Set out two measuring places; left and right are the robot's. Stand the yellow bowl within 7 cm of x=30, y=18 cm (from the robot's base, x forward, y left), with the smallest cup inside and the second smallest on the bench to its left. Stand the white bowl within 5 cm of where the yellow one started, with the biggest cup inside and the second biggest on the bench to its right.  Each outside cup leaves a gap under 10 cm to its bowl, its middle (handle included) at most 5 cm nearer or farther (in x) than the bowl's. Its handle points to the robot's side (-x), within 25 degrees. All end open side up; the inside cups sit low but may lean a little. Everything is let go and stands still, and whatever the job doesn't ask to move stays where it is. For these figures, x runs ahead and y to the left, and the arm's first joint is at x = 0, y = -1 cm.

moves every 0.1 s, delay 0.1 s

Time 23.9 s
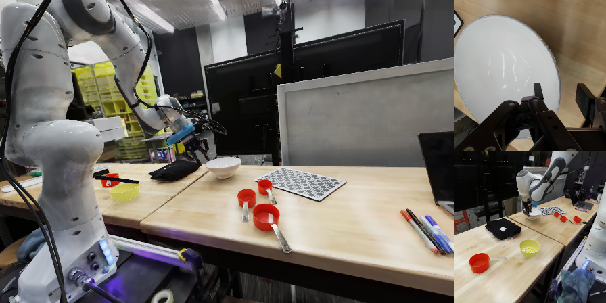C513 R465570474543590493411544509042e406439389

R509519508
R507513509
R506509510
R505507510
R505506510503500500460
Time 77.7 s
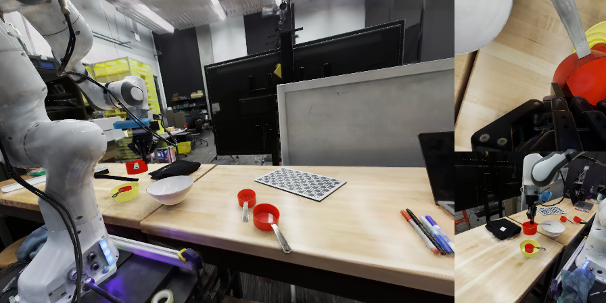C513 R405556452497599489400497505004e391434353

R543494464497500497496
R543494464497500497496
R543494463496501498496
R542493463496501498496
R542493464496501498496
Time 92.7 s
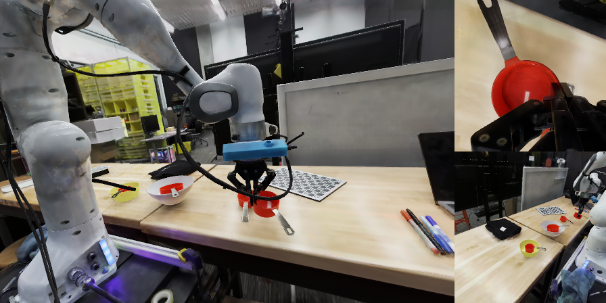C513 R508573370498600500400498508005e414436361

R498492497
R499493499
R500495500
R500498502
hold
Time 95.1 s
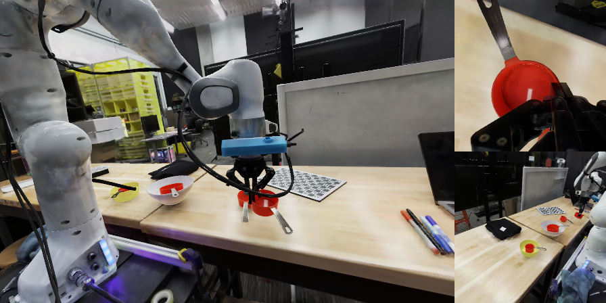C513 R507571369496600498401496510005e413436360

R485489525500513500495
R477488534500516500495
R470490539501518500495
R465493540501519500495
R463494538501519500495
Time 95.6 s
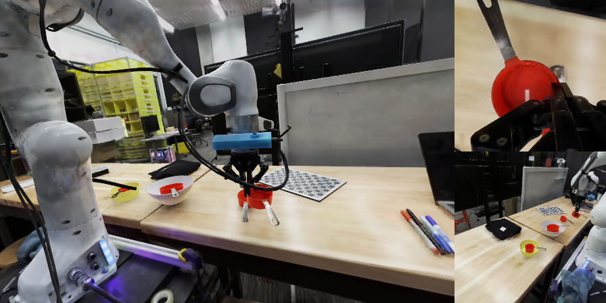C513 R504569379497600497404497527005e411435359

R463495537501519500495
R464495537501519500495
R464495536501519500495
R465495536501519500495
R465495535500519499495
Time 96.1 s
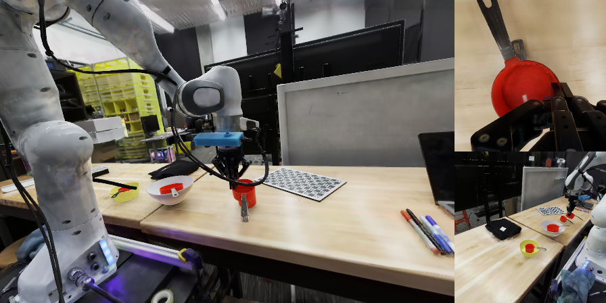C513 R494569394496600498413497550005e407434357

R466496535500519499495
R466496535500519499495
R467498535501519499495
R467500535501519499495
R468505535501516499495
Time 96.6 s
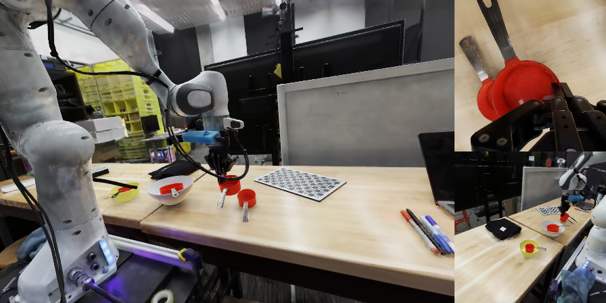C513 R485569406496600498426498567005e405434358

R469509534502512500495
R476508525503508500495
R482514518502505500495
R487518513502504499495
R488521511501503500495
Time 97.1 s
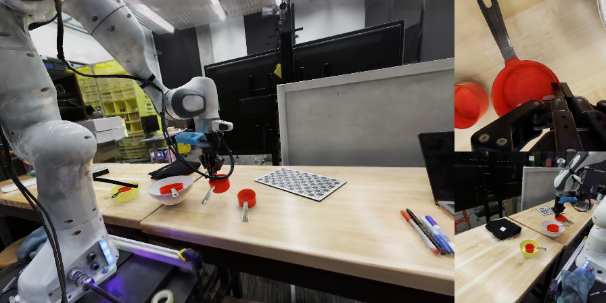C513 R477571418496600498436498577005e405434361

R489519509
R491518507
R494516505
R495515504
R495513503
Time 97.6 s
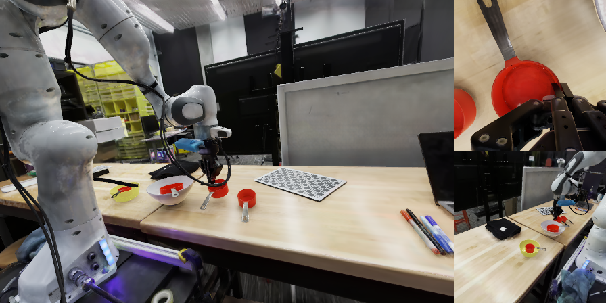C513 R475577420495600498437499578005e407435366

R495512503
R495512502
R495512502
R495510502
R494507501
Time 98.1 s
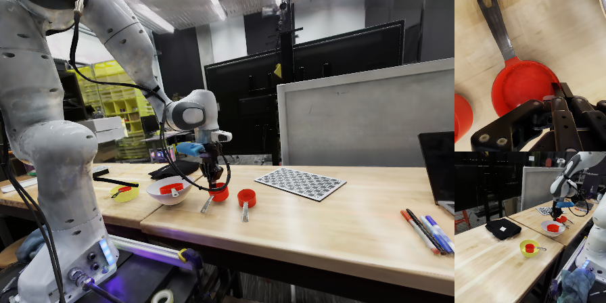C513 R475580421496600498438499578005e409435369

R494505501
R494503502
R494502502
R494502502
R495502501502499500521
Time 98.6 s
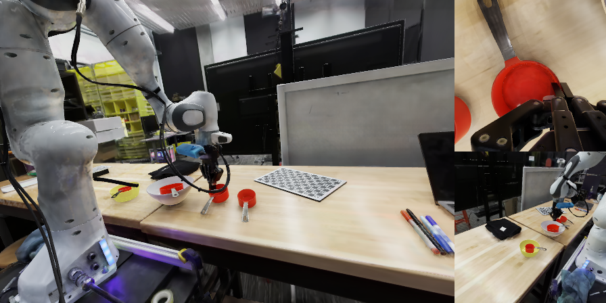C513 R475581421496600498438499578005e409435370

R496501500501499500521
R498500499501500500521
R499499499501500500512
hold
R500498499
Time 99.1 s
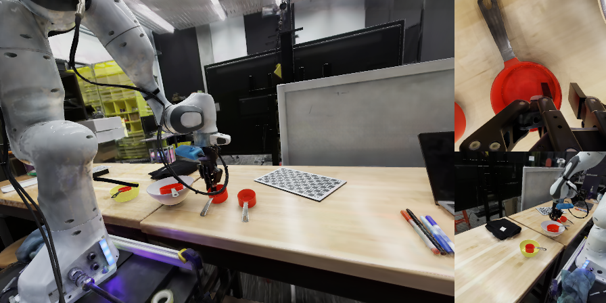C513 R474582421496600499437498578026e409435370

R500498499
R500498499
R500498499
R500498499
hold
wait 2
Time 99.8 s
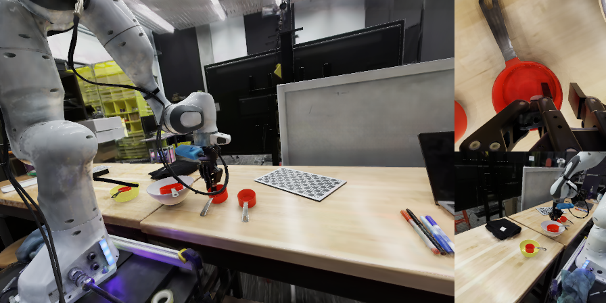C513 R474582421496600500437497578026e409435369

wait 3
R500490500
R501480500
R502464499499497500500
R502451498499493500500
R512451491498487499500
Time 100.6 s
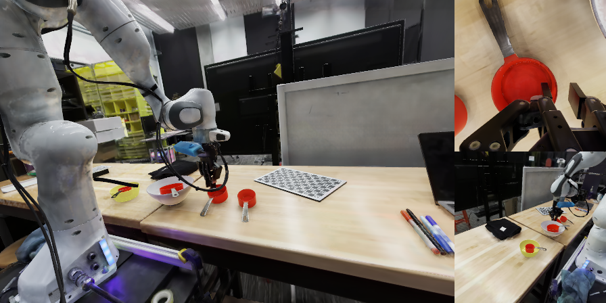C513 R474577422496600501436496577026e407435365

R522456484499483498500
R531469476498480498540
R538481471497478499540
R541490469496477499540
R543496469496477499540
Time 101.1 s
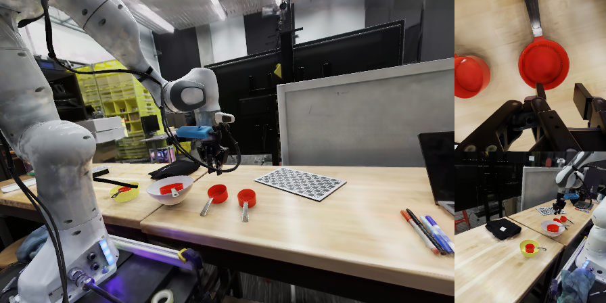C513 R481564417498600504421496561042e402434356

R545500469495477499540
R544503471495478499534
R536504477494483499525
R532504481494486500517
R529504484495487500508
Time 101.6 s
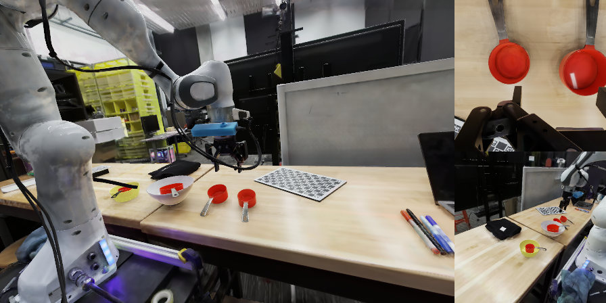C513 R493563408499600504408498538085e405434356

R528504485495488500500
R526504486496490500500
R522504490496493501500
R519503492496495501500
R518503493496495501500
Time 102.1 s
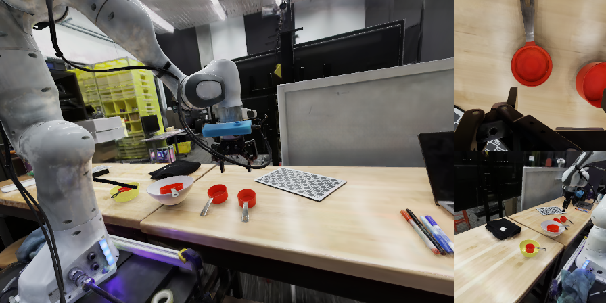C513 R499563403500600503403500525088e407434359

R518503493497495501500
R518503492497495501500
R518503491497496501500
R516503492497497501500
R513502495497498501500
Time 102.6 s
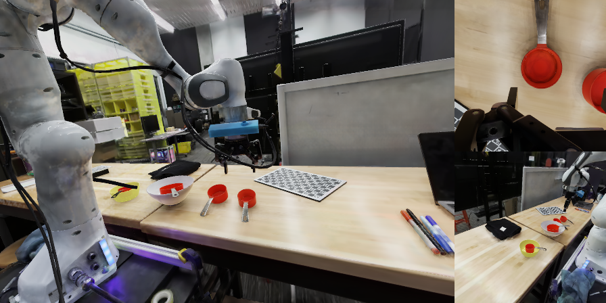C513 R502563402501600503402500519088e409435360

R511502497497499501500
R510502498497500501500
R509502498497500501500
R509502497497500501500
R508502498497500501500
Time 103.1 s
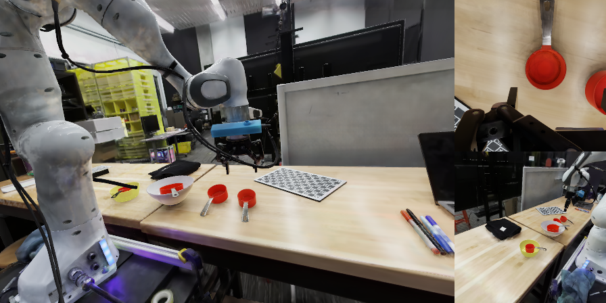C513 R504563401501600503402500518088e409435361

R505502499
R503502500
hold
hold
R498499501
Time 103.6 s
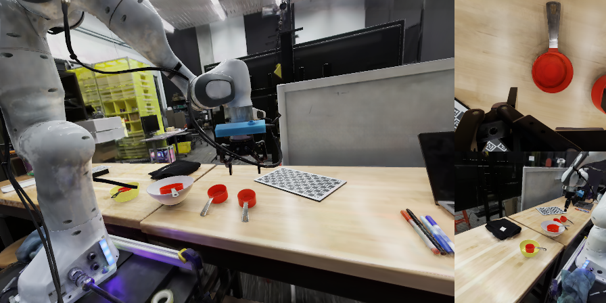C513 R506564400500600499402500518088e412435364

R498498501
R498498500
R498498500
R498498500
R498498500
R498498501
R498498501
R498498500
R498499500
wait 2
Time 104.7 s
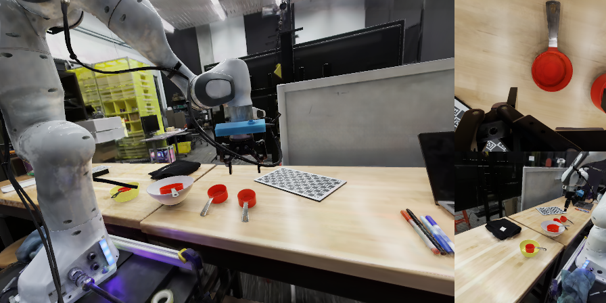C513 R506564401500600500402500518088e411435364

R498501499
R498502499
R499501499
R499501500
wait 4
R501508500
R501516500
R501528501
R503537502500501499500
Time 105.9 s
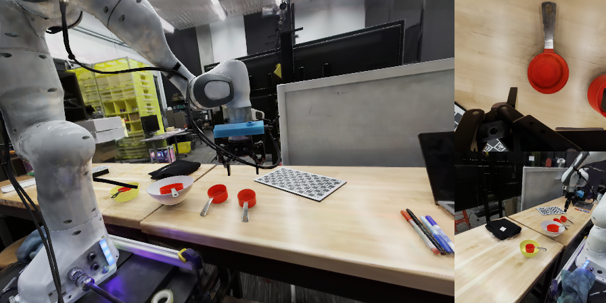C513 R504565400499600500402499518088e412435364

R506543501
R508545501
R509540500
R509534501
R509528501
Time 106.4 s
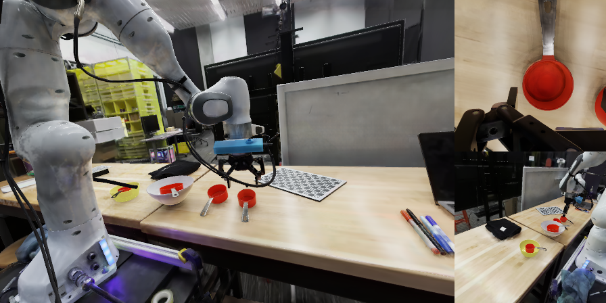C513 R503577401498600501402498520088e416437371

R509524501
R509519500
R509515500
R509511499
R509509499
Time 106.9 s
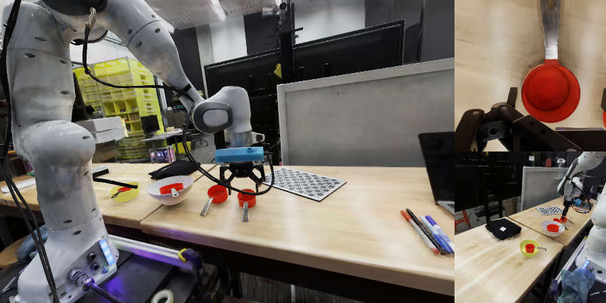C513 R503582401498600501402498519088e419439376

R509507499
R509507499
R509507499499499498460
R508507499499500499460
R506506500499500499460
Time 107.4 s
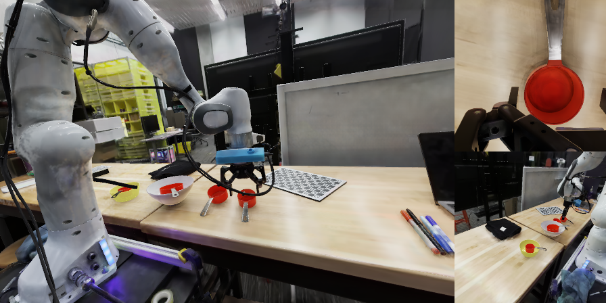C513 R504583401499600501402499519087e420439376

R505504501499500500460
R504501501500500500460
R502500500500500500460
R500493499500500500460
R499486499500500500460
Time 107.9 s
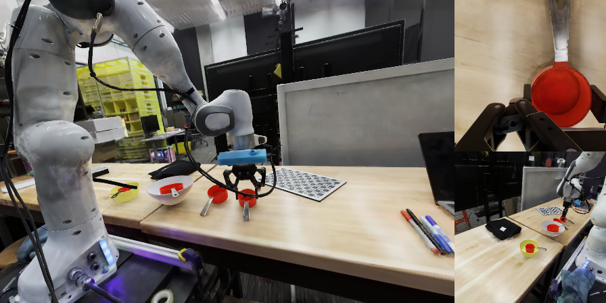C513 R506584401500600500402500519062e421440378

R498472499
R497459499
R494453498
R491451498
R489463498
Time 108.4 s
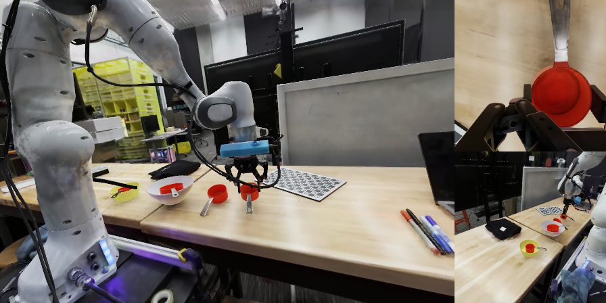C513 R508577401502600500402502518062e419439375

R487476497
R487486497
R488492496
R488494496498501502490
R488494496
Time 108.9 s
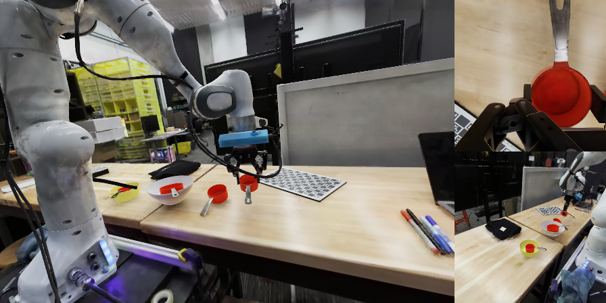C513 R508571402502600501402502518062e415437370

R490494497
R492495499
R494496499
R496498500
hold
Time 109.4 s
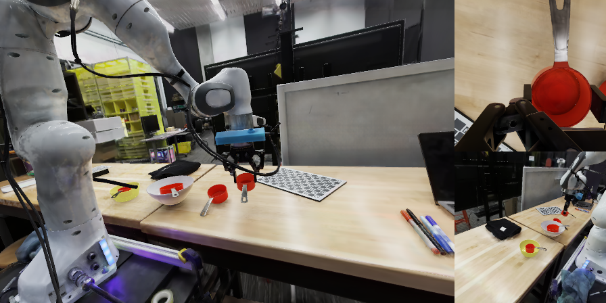C513 R505569401500600500402500519062e414436367

hold
R501502500
R502502500
R502501500
R502501500
R502501500
R502501500
R502501500
R502501500
R502501500
R502501500
R502501500
R502501500
R502501500
R495494503
R488487506
R477479511501502500490
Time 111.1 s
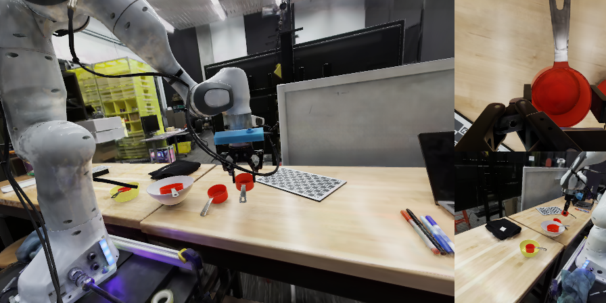C513 R505569401500600499402500519062e413436366

R465473516
R455471518503502501490
R448472518503502501490
R445477517503502501490
R444481517503502501490
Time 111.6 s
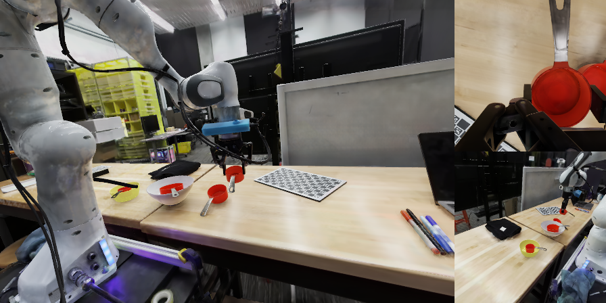C513 R497563406501600497402501521062e407435360

R443485516503502501490
R444488515503502501490
R444491515502502501490
R445493514
R445494514502502500490
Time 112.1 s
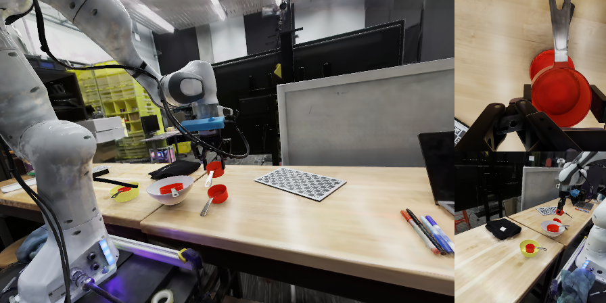C513 R479559414500600499403501524062e398434350

R446494514
R447495513502502500490
R447495513
R448495513501503500490
R447495513501503501490
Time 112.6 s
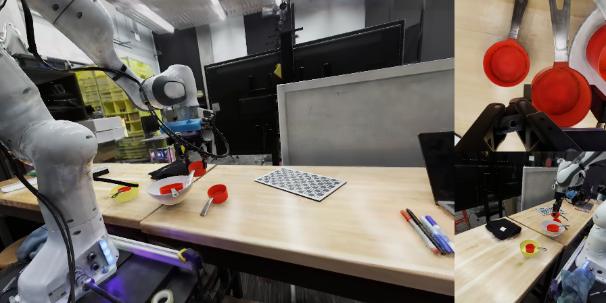C513 R462559421501600499403501526062e392435344

R447495514501503501490
R446496514502503502490
R446496514502503502490
R446496514502503502490
R446496513502503502490
